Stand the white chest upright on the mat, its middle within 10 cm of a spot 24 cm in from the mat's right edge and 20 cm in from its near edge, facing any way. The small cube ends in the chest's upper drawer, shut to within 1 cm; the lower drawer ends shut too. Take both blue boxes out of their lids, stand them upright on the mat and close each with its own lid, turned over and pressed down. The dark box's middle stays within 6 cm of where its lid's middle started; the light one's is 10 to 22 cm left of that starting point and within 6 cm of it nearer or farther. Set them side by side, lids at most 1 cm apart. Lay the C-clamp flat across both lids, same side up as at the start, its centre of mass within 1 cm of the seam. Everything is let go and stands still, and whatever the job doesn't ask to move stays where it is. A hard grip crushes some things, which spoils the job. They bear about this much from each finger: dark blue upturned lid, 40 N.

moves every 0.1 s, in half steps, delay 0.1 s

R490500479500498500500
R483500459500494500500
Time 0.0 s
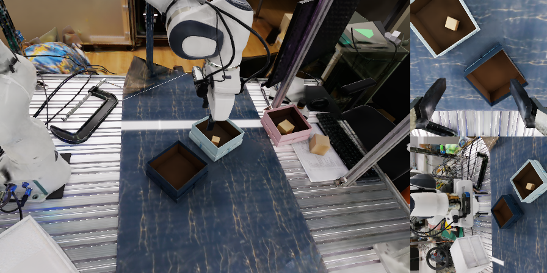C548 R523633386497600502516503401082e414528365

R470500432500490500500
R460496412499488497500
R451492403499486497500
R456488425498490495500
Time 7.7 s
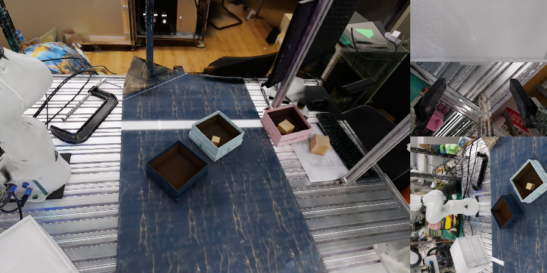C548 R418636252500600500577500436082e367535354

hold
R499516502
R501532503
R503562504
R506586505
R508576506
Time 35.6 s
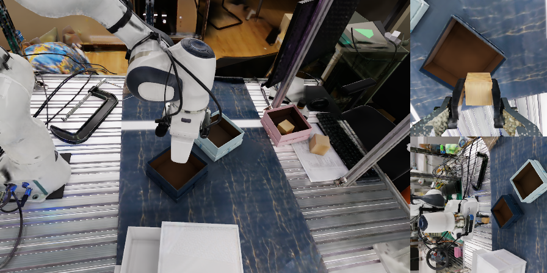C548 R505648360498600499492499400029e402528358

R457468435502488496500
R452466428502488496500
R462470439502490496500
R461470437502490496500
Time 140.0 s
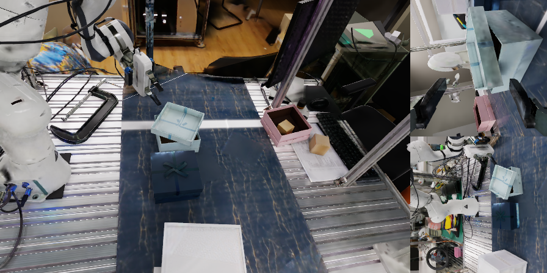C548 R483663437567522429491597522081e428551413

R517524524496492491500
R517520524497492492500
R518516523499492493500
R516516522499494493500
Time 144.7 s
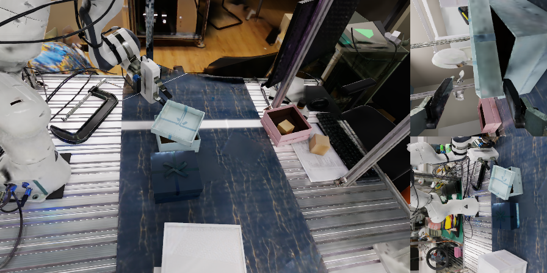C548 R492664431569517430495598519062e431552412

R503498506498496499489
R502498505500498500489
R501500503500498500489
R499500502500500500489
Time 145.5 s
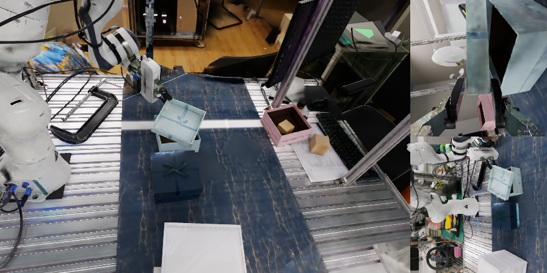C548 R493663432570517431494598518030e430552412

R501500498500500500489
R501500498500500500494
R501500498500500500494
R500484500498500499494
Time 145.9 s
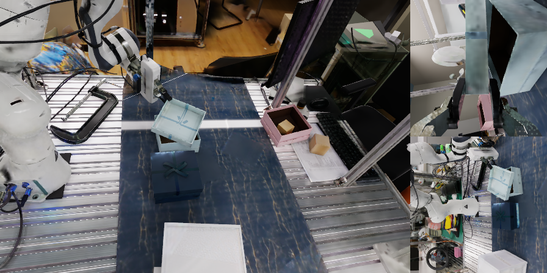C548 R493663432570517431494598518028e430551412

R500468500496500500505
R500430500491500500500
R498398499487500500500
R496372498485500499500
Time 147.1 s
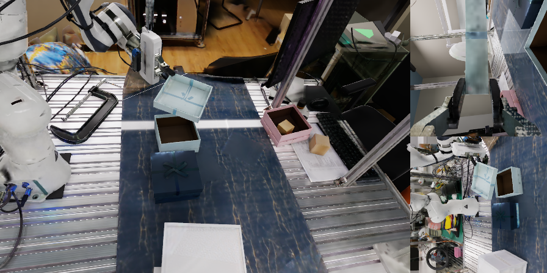C548 R494636432572510431501599515028e421540401

R491500495596518401500
R493498496601518397500
R495496497603518393500
R496496498604518392500
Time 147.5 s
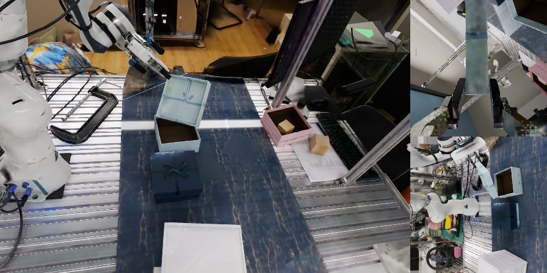C548 R493637432572510431546568557028e421540401

R496496498604518392500
R496496498605518392500
R498498499605518392500
R498498499605518390500
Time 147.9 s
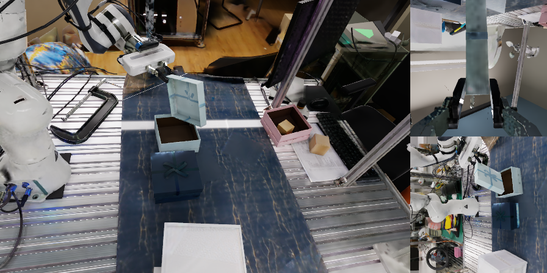C548 R493636432571510431570498572028e420540402

R496500498605520390500
R496500500605520390500
R496504500606520391500
R495506502606520391500
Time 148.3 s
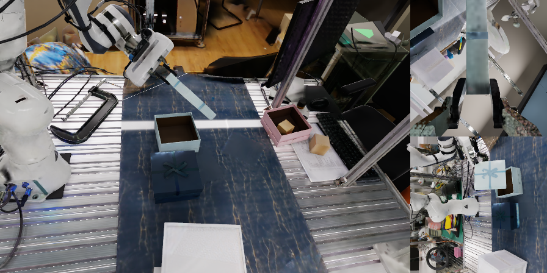C548 R493636432572510431553428545028e420540402

R495506502606522391500
R489522494575518424500
R486536488544516460500
R479562476521512486500
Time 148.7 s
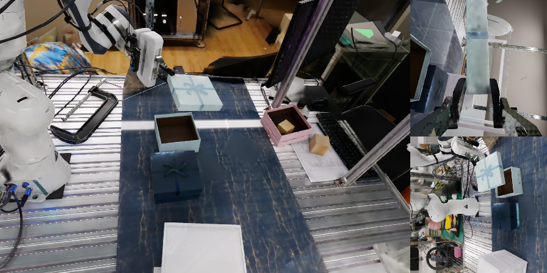C548 R493636432572509431514401501028e419541403

R475582465513510498500
R476580463508508502500
R478576464505508503500
R481566468505508503500
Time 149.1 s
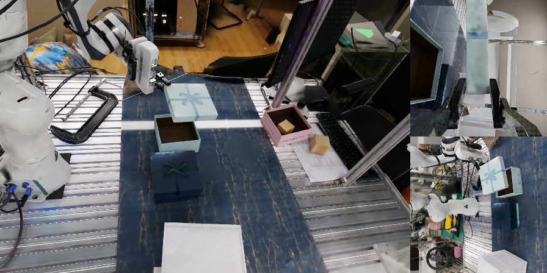C548 R490644428572513431513401495028e420542404

R482560470505510503500
R484552474506510501500
R487546477506510501500
R490536481504510500500
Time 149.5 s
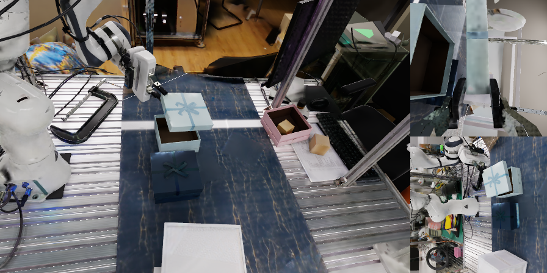C548 R488651424571515432515401494028e421543406

R490532484504510500500
R489530486505510498500
R489532486505510498500
R490534484505510498500
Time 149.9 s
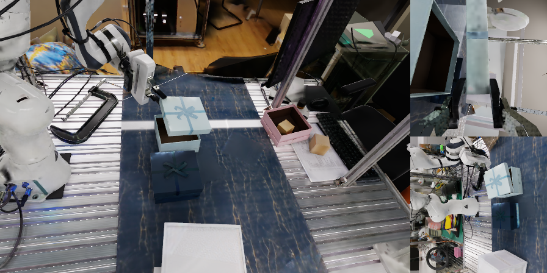C548 R488654422571517432517402494028e422543406

R490534484503510499500
R492530485503510499500
R493526487504510497500
R493520492504510497500
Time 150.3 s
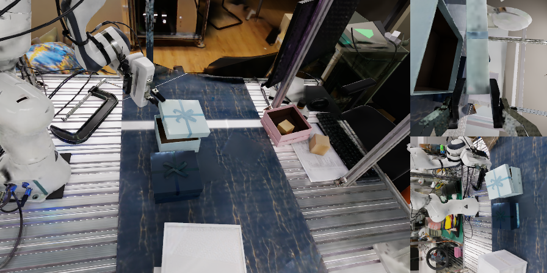C548 R487656421571517432518402494028e422544407

R495518493505510496500
R495516493505510496500
R495516493504510497500
R496514495504508497500
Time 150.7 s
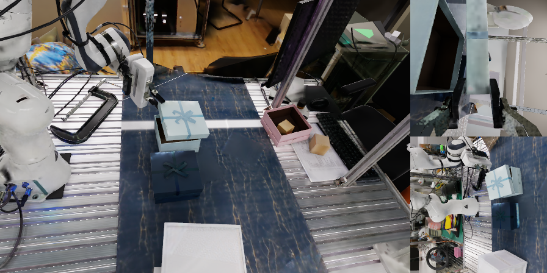C548 R487657420570518431517402493028e422544407

R499510502501506498500
R502506505
R503502508
R502498505
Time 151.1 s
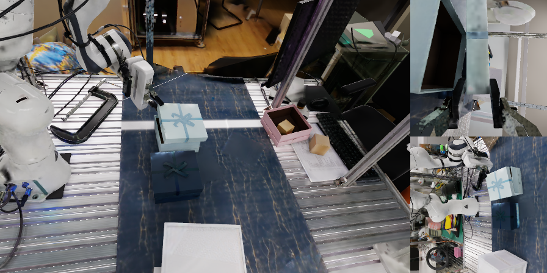C548 R486659420568518429517402491028e423545408

R499496502
R498494499
R498494499
R498496499
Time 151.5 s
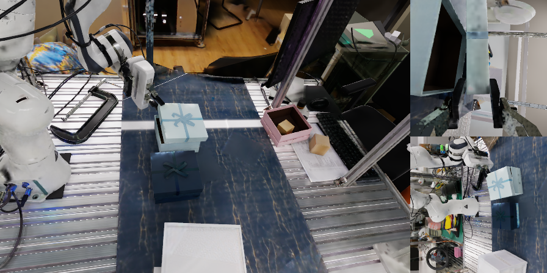C548 R487659420568518429516402491028e424546409

R497496501
hold
hold
hold
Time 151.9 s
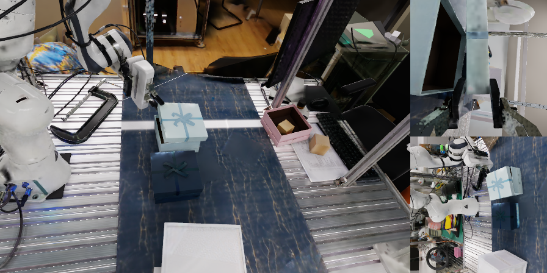C548 R486659420568517429516402491028e424546409

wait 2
R501504498502500501490
R503510499
R504522500501502503490
R506534501
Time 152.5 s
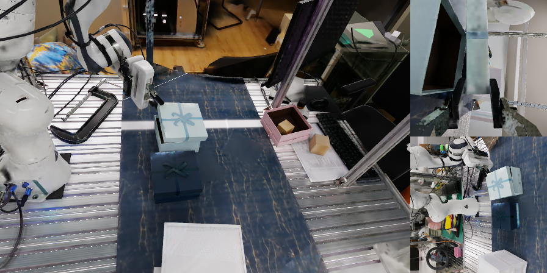C548 R486659420568517429516402491028e424546409

R508540502501504503490
R510542503
R510536503
R510526503
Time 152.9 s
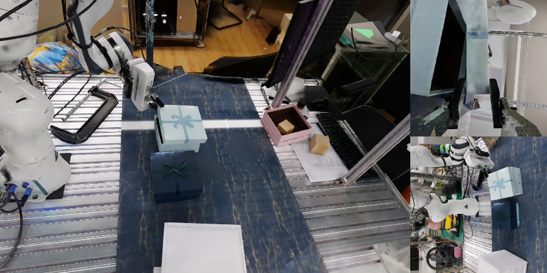C548 R486662420567517428517402492028e425548411

R506518505
R504514509
R502512514
R500512518
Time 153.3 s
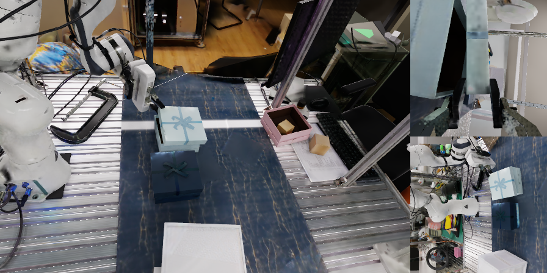C548 R487663421567517428517402492028e426549412

R496512521
R492512523
R487512516
R483510511
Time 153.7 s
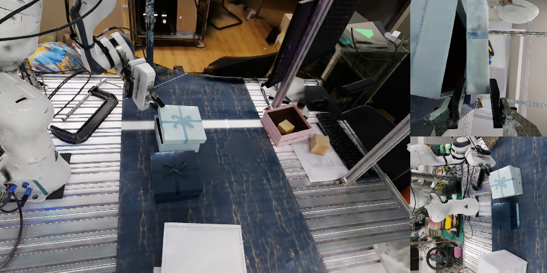C548 R486664423566519427517402491028e426550412

R479508505
R478506502
R479506501500500496490
R480508499499500493490
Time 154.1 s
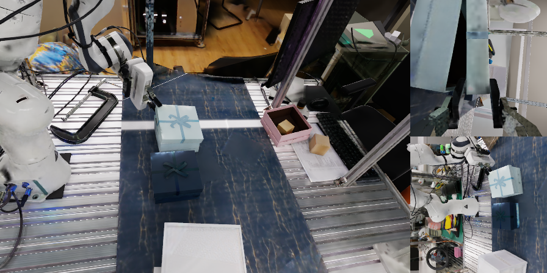C548 R484665424566519427518402491028e425550413

R480510499499500493490
R482512500499500493490
R484512501499500493490
R484512501501500494490
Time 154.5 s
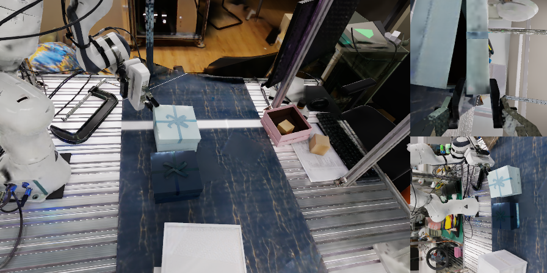C548 R481665423566517427516402491028e425551414

R483512502
R483510502
R483508502504500497490
R483508502
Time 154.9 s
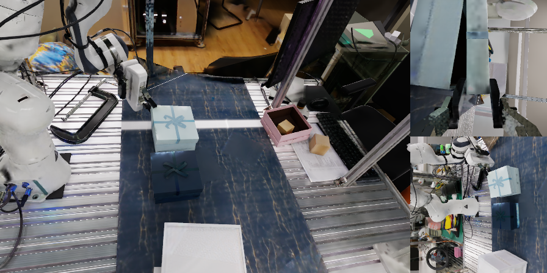C548 R479666423566517427515402491028e424551415

R483508502
R482508504
R484508505502498501490
R485508508
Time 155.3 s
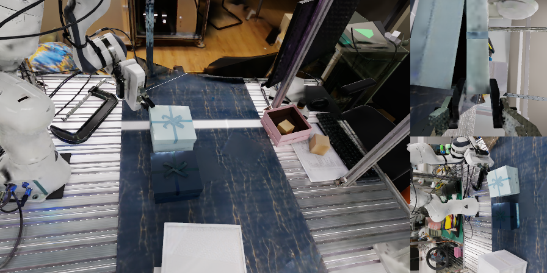C548 R478667424566518427515402490028e424551415

R486508509499498502490
R486508511
R487508511498498504490
R489508512
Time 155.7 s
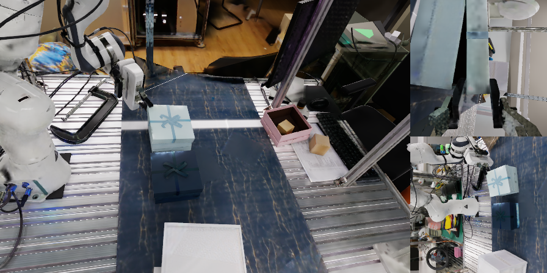C548 R476667425566518427516402490028e423551415

R492510512
R494512511
R495514509
R495514509
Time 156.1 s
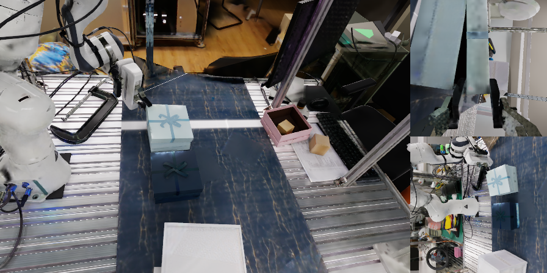C548 R475667425566519427516402490028e423551416

R495516509
R495516509
R495516509
R495514509
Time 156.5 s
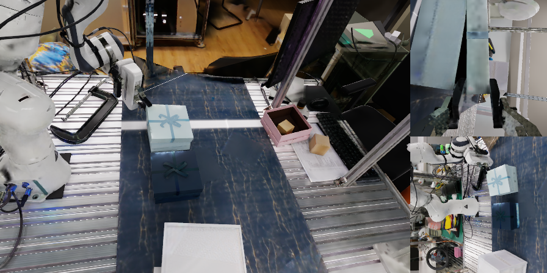C548 R475667425566518427516402490028e423552416

R495514509
R496514507
R496512507
R499510506
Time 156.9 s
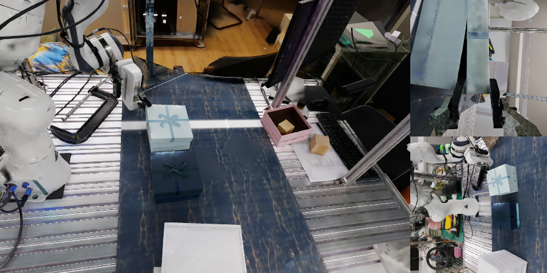C548 R474668426566517427516402491028e423553417

R500508504
R501506503
R501506503
R501506503
R502504501501500503514
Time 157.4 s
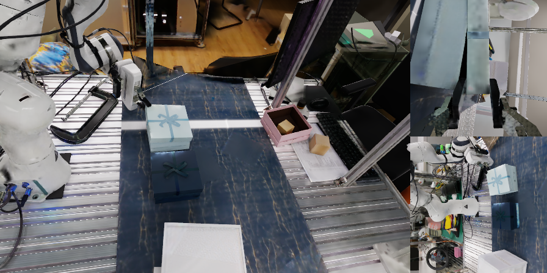C548 R474668426566517427516402491028e423553417

R502502501501500503510
R502502501501500503506
R503506499
R503506499
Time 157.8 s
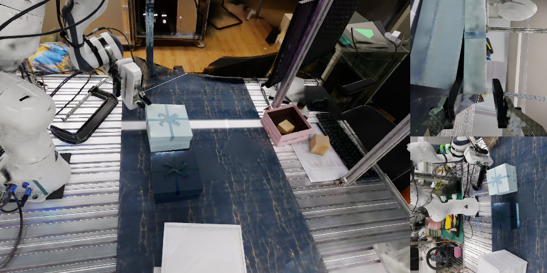C548 R474668427566516427516402492035e423553417

R503506499
R495504506
R486502513
R475496526504498505500
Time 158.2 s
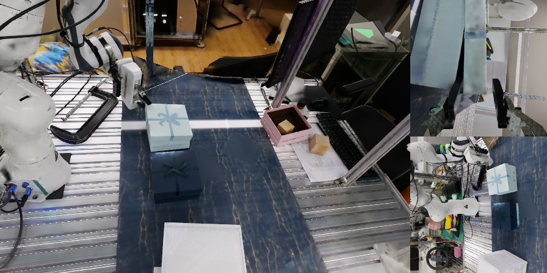C548 R474668427566517427516402492035e423553417

R464490535505496507500
R467478528508488520500
R477462518509482530500
R496442500511478535500
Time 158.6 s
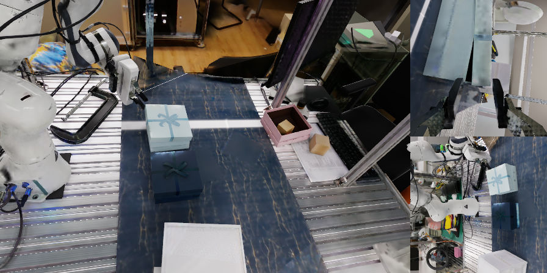C548 R469669433567523430523403490036e421552417

R505424482514474539500
R510416467515472541500
R512416459516470542500
R517426450515470540524
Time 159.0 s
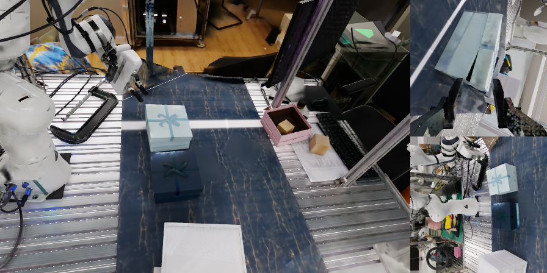C548 R468665438568543440545412488036e417542405

R521438443515470540524
R527456435514472539512
R534468430514472539500
R538478427514474539500
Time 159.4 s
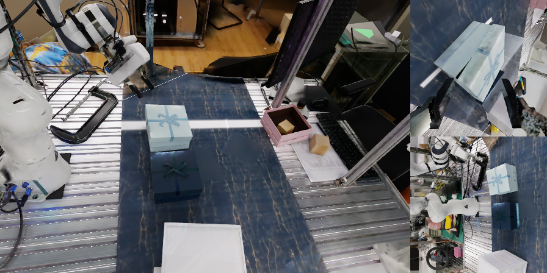C548 R471659437563563456567426489059e411532386

R538484427513474540500
R535486428513474540500
R534488430513472540500
R531488432514472539500
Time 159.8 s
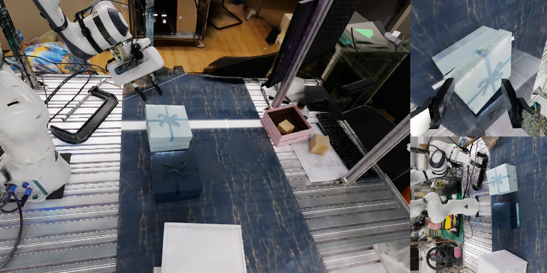C548 R478659431551580470583445495059e407528373

R528490433514472539500
R526492437514474539500
R523494438513474540500
R521500443513472540500
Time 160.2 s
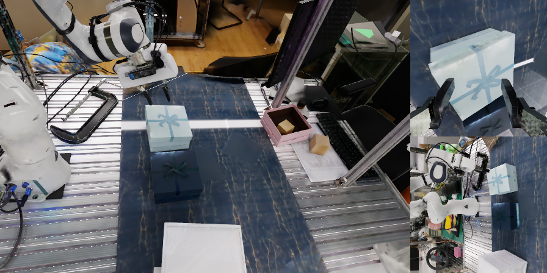C548 R485658426535592483594465504059e407528366

R515504449512472538500
R502504461509480527500
R491512473508482524500
R486518484506484523500
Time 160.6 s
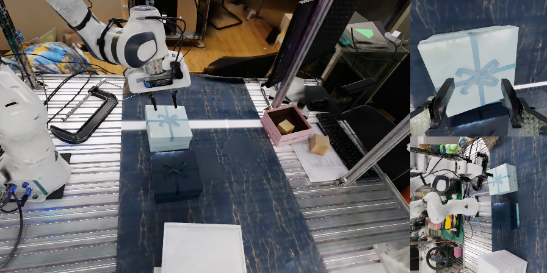C548 R490659420519598492597483514059e409528363

R486520488506484523500
R491524486503486520500
R493524487501488519500
R495526488501490516500
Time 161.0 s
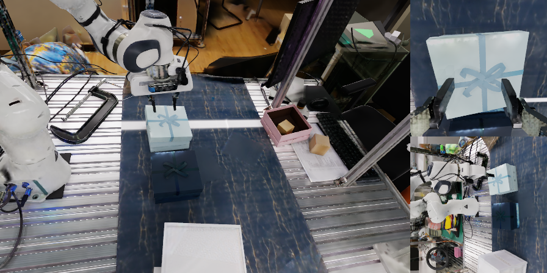C548 R489661419509600498597492521059e411528363

R492526489501490516500
R492520489500492513500
R492512489497496510500
R490506488496498507500
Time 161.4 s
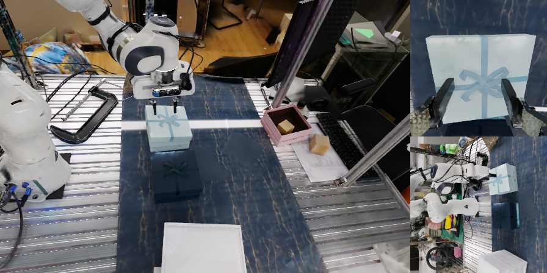C548 R489664419503600500597497525059e413528366

R488504489497498505500
R486502488497498505500
R486502488497498505500
R488502489
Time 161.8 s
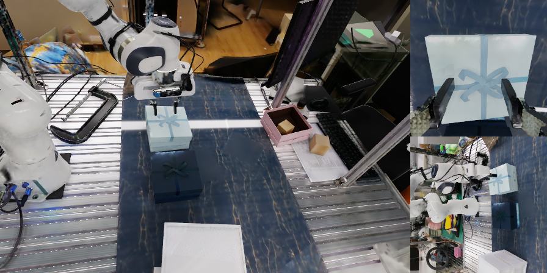C548 R489665419502600500597498526059e414528367

R490500493
R494498495
R496498498
R496496498
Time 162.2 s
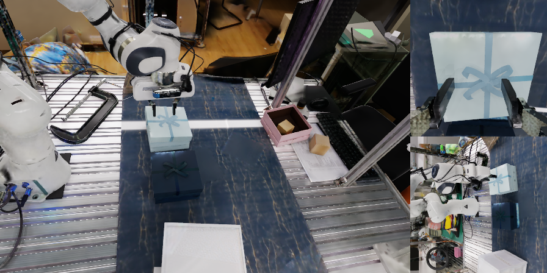C548 R489665418501600498596500526059e414528367

R496496498
R496496498
R498496499
R498496499
R496498498
R496498498
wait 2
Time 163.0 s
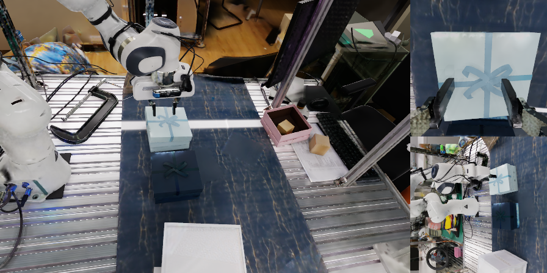C548 R488665418501600499596500526059e414528366

hold
hold
hold
hold
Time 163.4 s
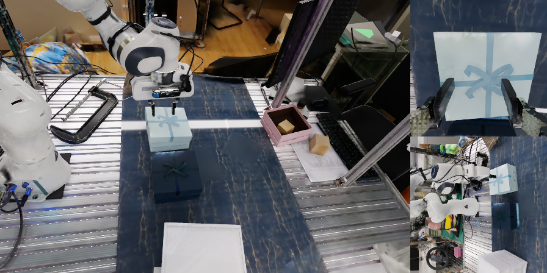C548 R488665418500600499596500526059e413528366

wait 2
R502504501
R502508501
R502514501
R502520501
R504522502
R505526503
R508530502
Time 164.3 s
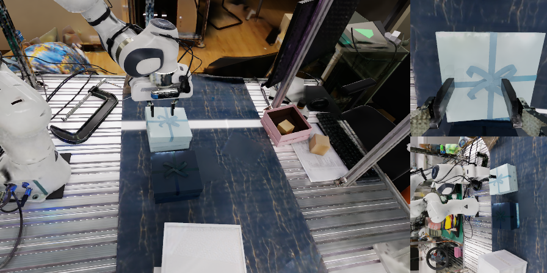C548 R487665418500600499596500527059e414528366

R510532503
R512536504
R512536504
R512536504
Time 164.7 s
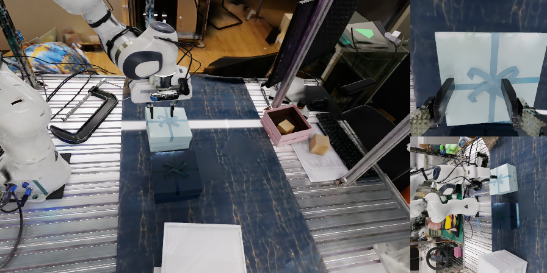C548 R487667417500600500596500527059e414529367

R512536504
R511536506
R509536505
R509538505
